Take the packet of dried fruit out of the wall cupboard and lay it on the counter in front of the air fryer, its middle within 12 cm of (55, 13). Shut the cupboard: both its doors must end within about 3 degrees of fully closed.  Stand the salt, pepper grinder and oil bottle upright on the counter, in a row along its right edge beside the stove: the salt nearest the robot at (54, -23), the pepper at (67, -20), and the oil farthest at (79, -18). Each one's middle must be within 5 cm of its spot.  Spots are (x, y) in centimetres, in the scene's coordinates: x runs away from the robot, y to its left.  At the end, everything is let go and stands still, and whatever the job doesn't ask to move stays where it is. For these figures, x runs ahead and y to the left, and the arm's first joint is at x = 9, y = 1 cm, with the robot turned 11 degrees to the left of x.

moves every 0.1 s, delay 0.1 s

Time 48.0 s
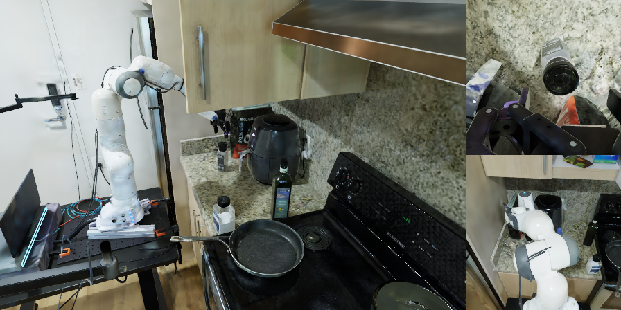C528 R482677629506600505437500577088e386579553

hold
hold
hold
hold
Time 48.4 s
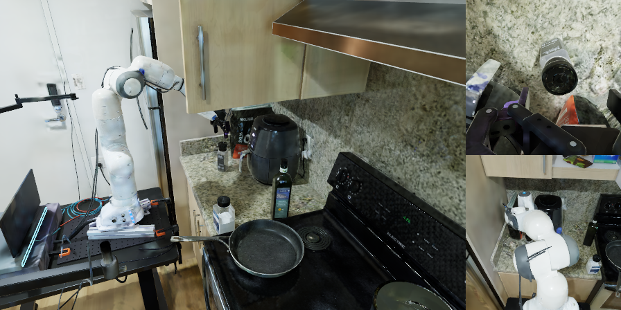C528 R481677630506600505437500578088e386579553

hold
R500509499
R500519499
R501529499501500500493
R502536499501500499493
R503538500501500499491
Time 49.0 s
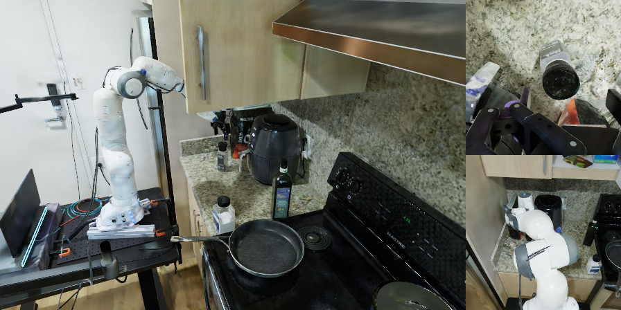C528 R482681629505600504437500578083e388580554

R502538500
R502532501
R502525501
R501517501502500497500
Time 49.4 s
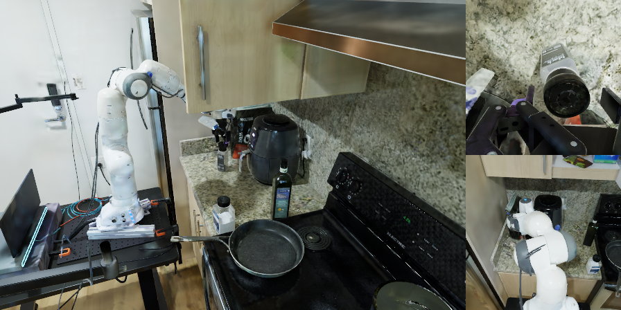C528 R482691629504600504437500578076e392581556

R501511501502500497500
R500508500502500497460
R499506499502500498460
R499505499501501498460
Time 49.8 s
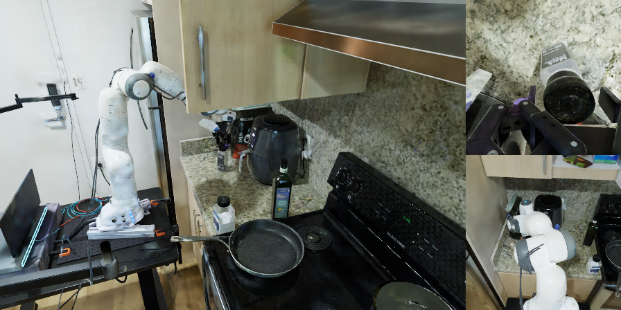C528 R483694630505600504437500578068e393582557

R499504499501501498460
R499504500501500498460
R499505500501500498460
R499500499501500498460
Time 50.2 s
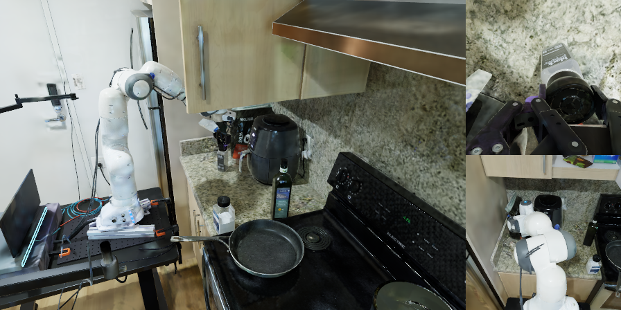C528 R483694630505600504437500578053e393582557

R499496499
R498483498
R498469498
R498470498
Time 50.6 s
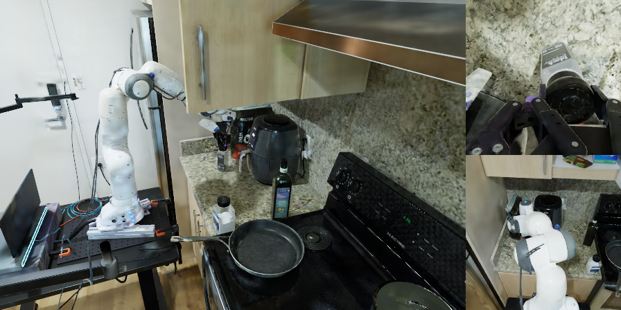C528 R483693630506600505437500578053e393581557

R497474498
R496483498
R496490498
R497493498
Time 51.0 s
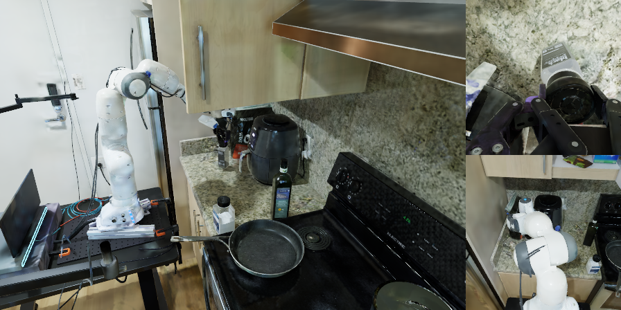C528 R483688630508600505437501578053e390580556

R497493498
R497493499
R498493500
R499495500
